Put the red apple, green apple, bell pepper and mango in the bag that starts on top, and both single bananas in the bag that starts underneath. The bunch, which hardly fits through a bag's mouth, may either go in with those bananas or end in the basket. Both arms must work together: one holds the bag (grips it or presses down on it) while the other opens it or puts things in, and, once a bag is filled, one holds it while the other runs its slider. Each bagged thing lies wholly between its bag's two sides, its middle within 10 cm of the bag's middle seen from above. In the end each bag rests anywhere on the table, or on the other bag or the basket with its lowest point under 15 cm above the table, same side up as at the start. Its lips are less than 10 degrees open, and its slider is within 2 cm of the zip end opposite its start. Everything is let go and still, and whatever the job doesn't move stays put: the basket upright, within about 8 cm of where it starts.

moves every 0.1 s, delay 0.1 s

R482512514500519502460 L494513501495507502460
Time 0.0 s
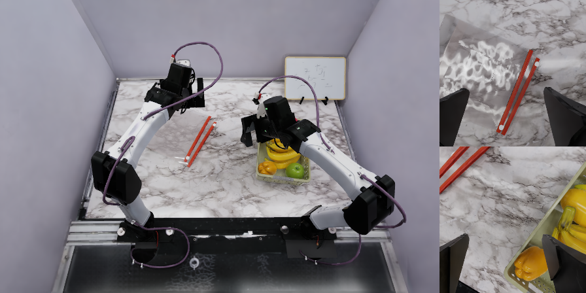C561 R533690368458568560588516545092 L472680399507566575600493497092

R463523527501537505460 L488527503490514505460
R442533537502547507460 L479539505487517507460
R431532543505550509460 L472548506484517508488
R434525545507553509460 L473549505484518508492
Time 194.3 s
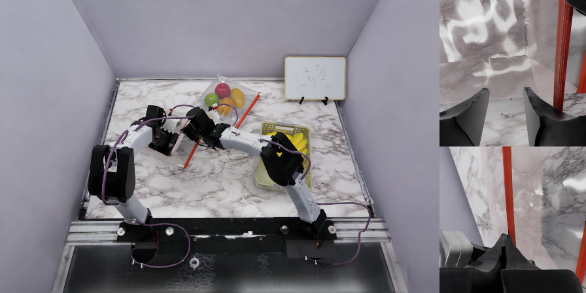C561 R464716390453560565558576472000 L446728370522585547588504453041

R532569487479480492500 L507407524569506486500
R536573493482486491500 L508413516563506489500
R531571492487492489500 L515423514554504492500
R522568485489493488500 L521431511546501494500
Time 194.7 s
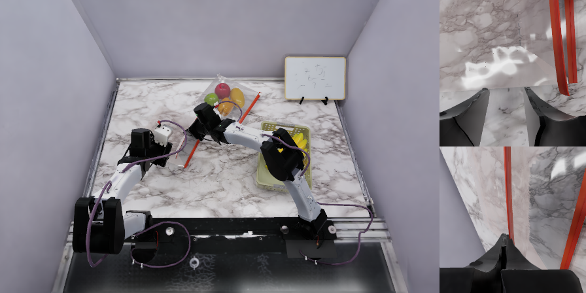C561 R470725393446565554559574469000 L446724364528565571588512455041

R517557483492494488500 L535440509538503495500
R516547486493496488500 L546447505533504495500
R518541488494497488500 L534446513529502494500
R518539489495498488500 L519442522527498492500
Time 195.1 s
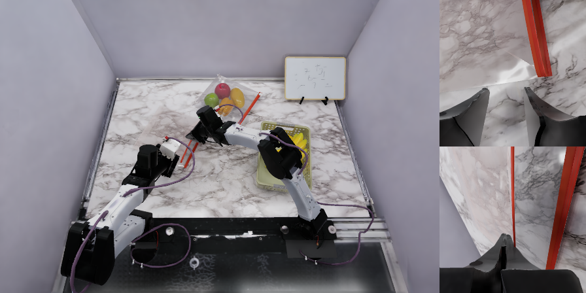C561 R469729391444566550560574469000 L457726356534559574582519447041

R518539489495498488500 L506438530526495490500
R519539489495498488500 L505436532526495490500
R518537490495499488500 L507437530526497490500
R515529491495499491500 L508437530525498489500
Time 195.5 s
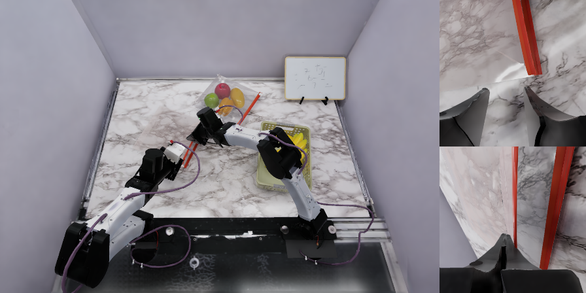C561 R471735389446569548564571469000 L456726356531558576584521450041

R511517494496500493500 L509440529524499490500
R508508497498500495500 L508448525521500491500
R507508496498500495500 L508458521517500493500
R507508496498500496500 L506469515513501495500
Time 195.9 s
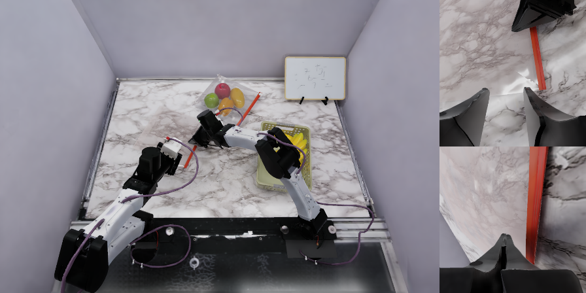C561 R471737389447571547565569469000 L457715362532544584587522455041

R507508496498501496500 L505479511509501497500
R507508497498501496500 L504486507507501498500
R506507497498501496500 L503491504504501499500
R506507497498501496500 L502497502
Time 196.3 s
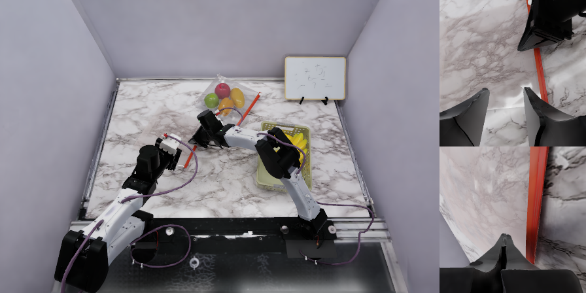C561 R471737389447571547565569469000 L458711364533537587587523457041

R506507497498501496500
R506506498498501497500 L501502499
R506506498498501497500 L501503499
R506506498498501497500 L501503499
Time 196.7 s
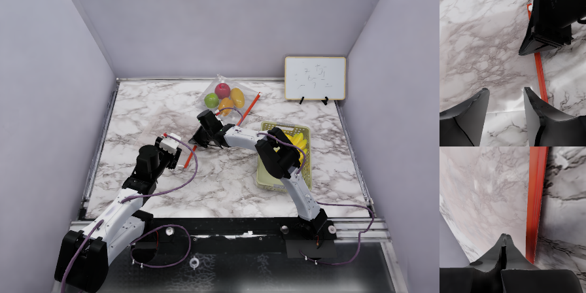C561 R472737389447571547566569469000 L458710364534536587587523457041

R505506497498500497500 L500503499
R504506497499500497500 L500503499
R504506498 L500502499
R504506498 L500502499
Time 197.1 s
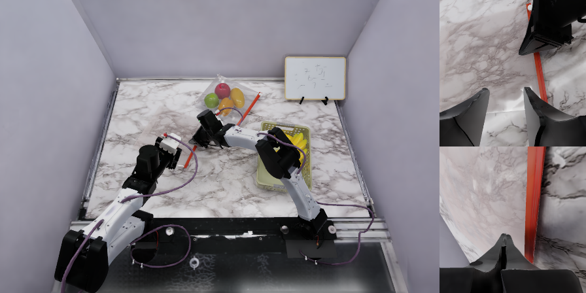C561 R472737388448572546566568469000 L459710364534537587587523456041

R504506498 L500502499
R503506498
R503506498
R504506499
R504506499
R503506498
R503506498
R503506498
R504506499
R504506499
R504506498
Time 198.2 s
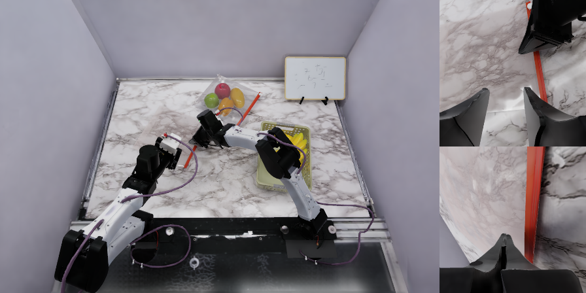C561 R472737388448572546566568469000 L459711364534537586587523456041

R503506498
R512496494499501495500
R520486490499502492500
R529484493503505484500
R531482499508508479500
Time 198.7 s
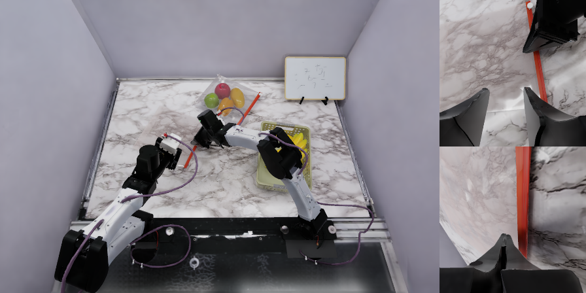C561 R478737386456578545572561466000 L459711364534538586587523456041

R526480507513510477500 L494510513487499503500
R520478509516511477500 L489521526474498505500
R513472512518510479500 L484524539465496507500
R511471513519511480500 L481534539459495507500
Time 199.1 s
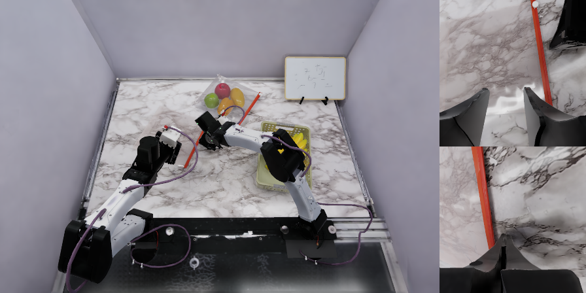C561 R488737384485583553585539464000 L456712374529552581588519456041

R506469516520510483500 L483534530458496506500
R497468519521509486500 L484524526460497505500
R485471521521506492500 L484521531462496504500
R478475521520504496500 L484521533463496504500
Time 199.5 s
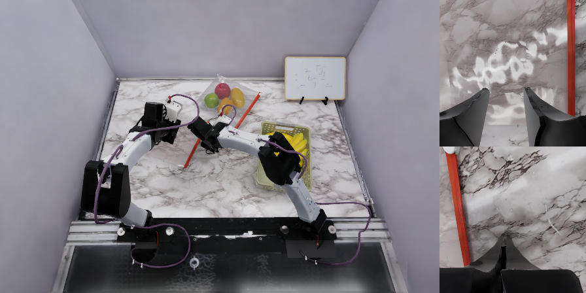C561 R495734383514577562592514462000 L451718394519580556590509457041

R476487519517503501500 L486524533469495502500
R474496519515502506500 L489524530475496501500
R472497519513502510500 L493530512482497500500
R470496519512502513500 L496533501487498500500
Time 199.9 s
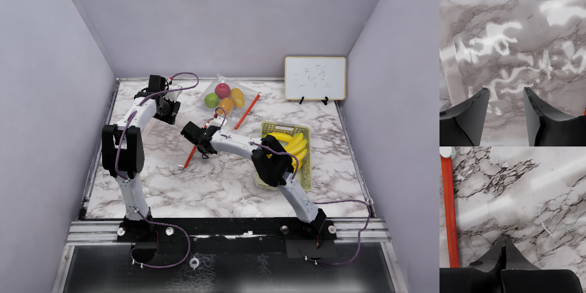C561 R496736383521572566593506464000 L448723409515589543591504459041

R471499519510502515500 L498535489490498499500
R471503519509502516500 L498534489493499499500
R472507517508502516500 L498532491495499499500
R472510515507502516500 L498533491496499499500
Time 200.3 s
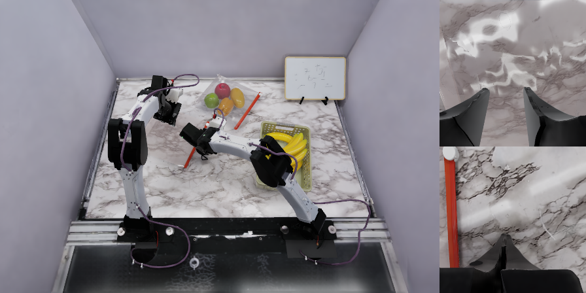C561 R496736383522569568593506464000 L448730408515592537591502459041

R472510514506502515500 L498532491496499499500
R472510513505502516500 L498531489496499499500
R472510513505502516500 L498525490496499499500
R472510513505502516500 L498519491497499499500
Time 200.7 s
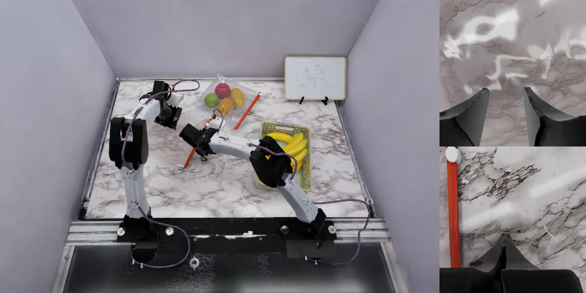C561 R496736384522568570593506464000 L447737406515592536591501459041

R472510513505502516500 L499514493497499499500
R472510512504502516500 L499513492497499499500
R473510511504501516500 L498513491496499499500
R473510511503501516500 L498513491496499499500
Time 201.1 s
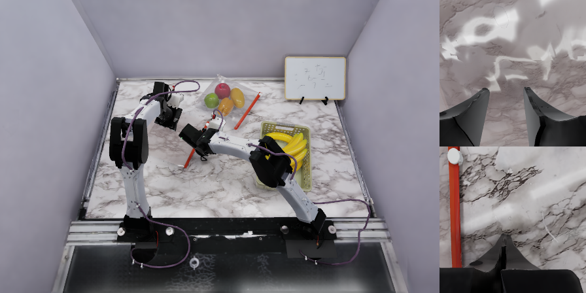C561 R496736384522567570593507464000 L448737407515592537591501459041

R473510511503501516500 L498513491496499499500
R474510510503501516500 L499513491496499500500
R474510510503501516500 L499512491496499500500
R474510510503501516500 L499512491496499500500
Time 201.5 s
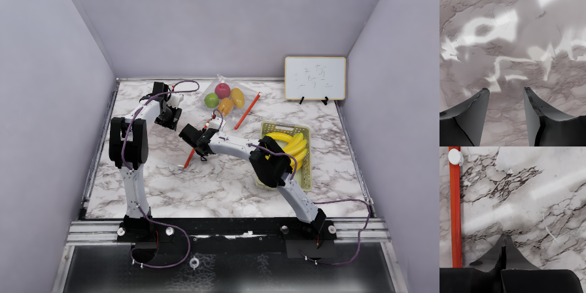C561 R495736384522567571593508464000 L448737407516592537591501459041

R474510510502501516500 L498512491496499500500
R474510509502501515500 L498512491496499500500
R474510509502501515500 L499512491496499500500
R474510510502501515500 L499512491496499500500
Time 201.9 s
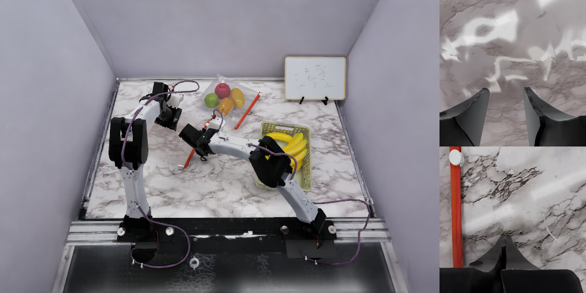C561 R495736384522567571593508464000 L448737407516591537591501459041

R474510510502501515500 L498512491496499500500
R474510510502501515500 L499512491496499500500
R500500500500500500500 L500500500500500500500
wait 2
R496500502
R494500502501500504500
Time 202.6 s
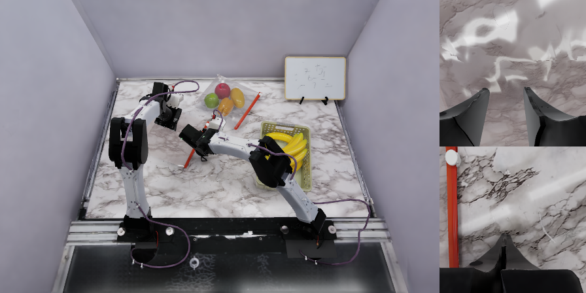C561 R496736384524567571593505464000 L448737407516591537591501459041

R494500503501500504500
R494500503501500504500
R494500503501500504500
R494500502501500504500
R494500502501500504500
R494500502501500503500
R495494501500501503500
R496488501499502502500
R491481502499501504500
R485476505500500506500
R477475505498499513500
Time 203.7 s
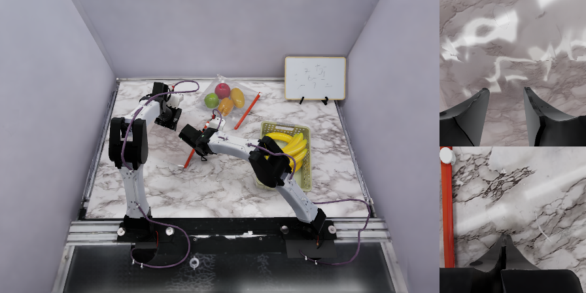C561 R497736383526568568593501463000 L448737407516591537591501459041

R470475506497499518500
R466476508496499523500
R464476511496499525500
R467477514498500525500
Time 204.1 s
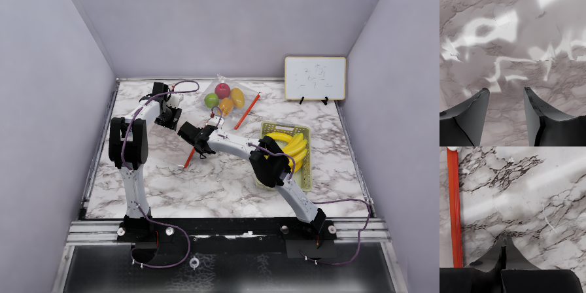C561 R494736381518577561594506465000 L448737407516591537591501459041

R467474517500501524500
R468476519503502522500 L500503500
R469479519505502520500 L500505501
R472485518506502517500 L500507500
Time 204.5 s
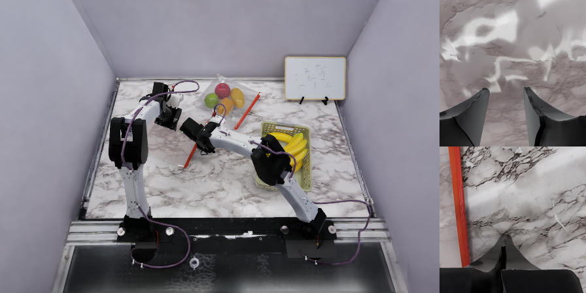C561 R491736382512581558593512465000 L448737407516591537591501459041

R475489517507502515500 L500509500
R478490516507502513500 L500509500
R480493515506502512500 L500509500
R482496514505502511500 L500509500
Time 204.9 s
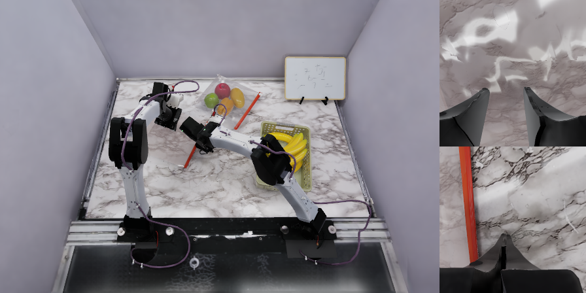C561 R490736383509580559592515465000 L448737407516591537591501459041

R483498513505502511500 L500509500
R485501511504502510500 L500509500
R486504510504502510500 L500509500
R487506509503503509500 L500509500
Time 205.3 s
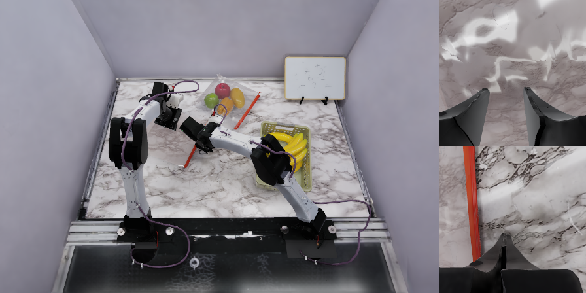C561 R489736383509580560592517465000 L448737407516591537591501459041

R487507509503503509500 L500509499
R487507509502503508500 L500509500
R487507509502502508500 L500509499
R488507509502502508500 L500509499
R487507509502502508500 L500509500
R487507509502502508500 L500509500
R488507509502502508500 L500509500
R488507509502502508500 L500509500
R487507509502502508500 L500509500
R488507509502502508500 L500509500
R488507509502502508500 L500509499
R488507509502502508500 L500509500
R487507509502502508500 L500509499
R488507509502502508500 L500509500
R487504507502503508500 L500509500
R486501505501503507500 L500509500
R483501507501503507500 L500509499
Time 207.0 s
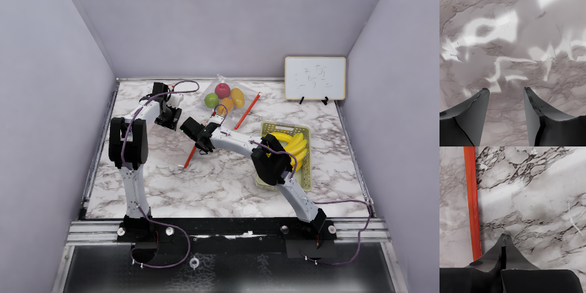C561 R489736383508579560592518464000 L448737407516591537591501459041

R481501508502502507500 L500509500
R480501509502502507500 L500509500
R479502508502501507500 L500509500
R478502509502501508500 L500509500
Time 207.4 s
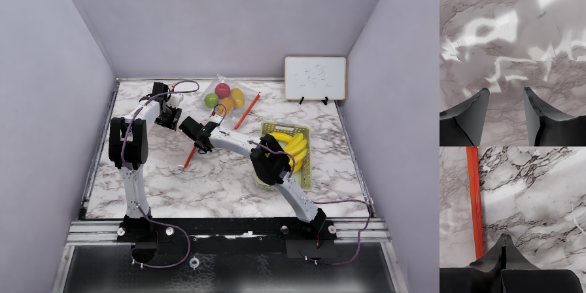C561 R488736384509579560591518463000 L448737407516591537591501459041

R477502509502501508500 L500509500
R480502507502501507500 L500509500
R481503506502500507500 L500509500
R484503504501500507500 L500509500
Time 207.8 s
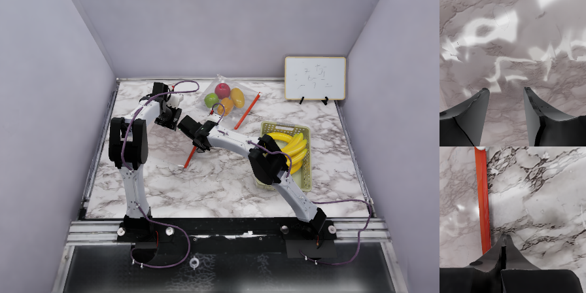C561 R486736386509579561591518463000 L448737407516591537591501459041

R485503504501501507500 L500509499
R485503504501501507500 L500509500
R485503504501500507500 L500509500
R485502504501500507500 L500509499
R485503504501500507500 L500509500
R484503504501500507500 L500509500
R484503504501500507500 L500509499
R484503504501500507500 L500509500
R484503504501500507500 L500509500
R484502504501500507500 L500509500
R481503505502500509500 L500509500
R478503506502500511500 L500509500
R476503507502500510500 L500509500
R474504507502501510500 L500509500
R473504508502501510500 L500509500
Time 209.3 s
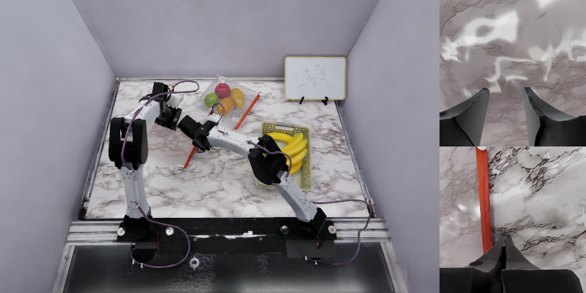C561 R485736387508579561591520463000 L448737407516591537591501459041

R473504508501501509500 L500510500
R475504506501500508500 L500509500
R476504505500500508500 L500509500
R478501504501500507500 L500509500
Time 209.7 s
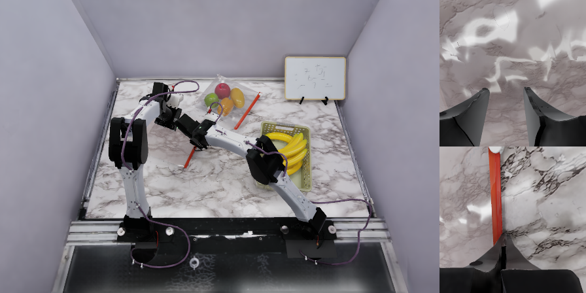C561 R483736388507579561591521463000 L448737407516591537591501459041

R476499504501500508500 L500510499
R475495505502500510500 L500510499
R475492505503500512500 L500509499
R472488506504499514500 L500509499
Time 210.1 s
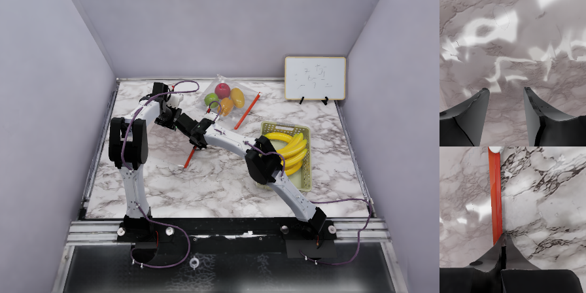C561 R483736388509579560591519463000 L448737407516591537591501459041

R471484507505499516500 L500510499
R469481507505499517500 L500509500
R469481507505499517500 L500510499
R469479508506499518500 L500510499
R469475508507499520500 L500509499
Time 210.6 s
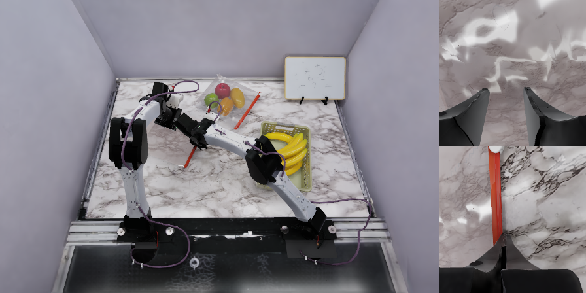C561 R483736388508579561591520463000 L448737407516591537591501459041

R468472508508500522500 L500509500
R468469509508500523500 L500510499
R468470509507500522500 L500509499
R468470509506499520500 L500509499
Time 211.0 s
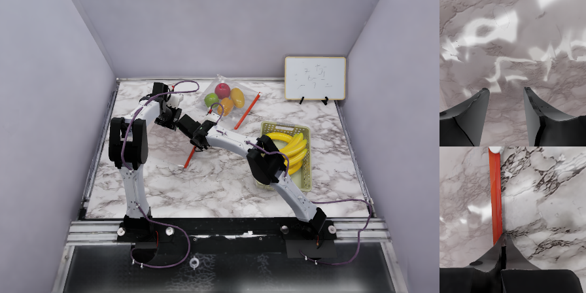C561 R483736388505577563590524463000 L448737407516591537591501459041

R468470509505499519500 L500509499
R468470509505499519500 L500509499
R468470509505499519500 L500509499
R468470509505499519500 L500510499
R468470509505499519500 L500509499
R468470509505499519500 L500509499
R468470509505499519500 L500509499
R468470509505499519500 L500509500
R468470509505499519500 L500509499
R468470509505499519500 L500509499
R468470509505499519500 L500510499
R468470508505499519500 L500510499
R500500500500500500500 L500500500
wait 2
R496498500
R496499499
R496499500
R497499500
R497499500
R498499500
R497501499498500500500 L500505500
R496502499497500499500 L500510500
R494502500497500499500 L500509500
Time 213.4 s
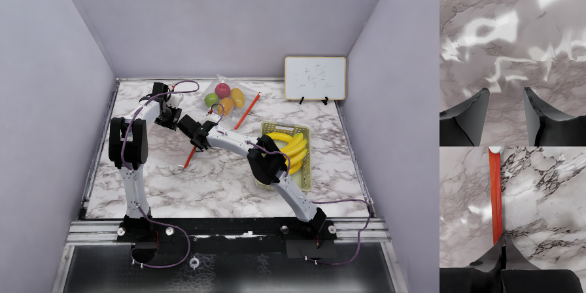C561 R483736388506578563590523463000 L448737407516591537591501459041

R492501501 L500509500
R491499502 L500509500
R489497503500499502500 L500509500
R488493503501499504500 L500509500
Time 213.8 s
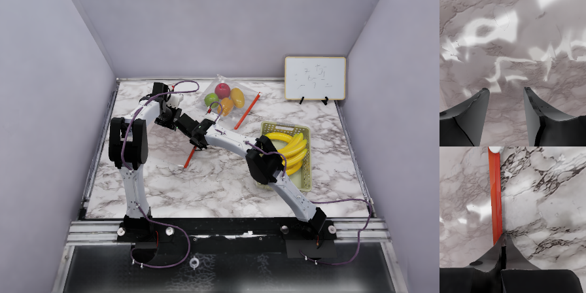C561 R483736388508579561591519463000 L448737407516591538591501459041

R487489503502499506500 L500509500
R485485504503499508500 L500509500
R483482505503499509500 L500509500
R482479506504498510500 L500509500
R482479506504498510500 L500509500
R482477506505499512500 L500509500
R481474506506499514500 L500509500
R481470506506499516500 L500509500
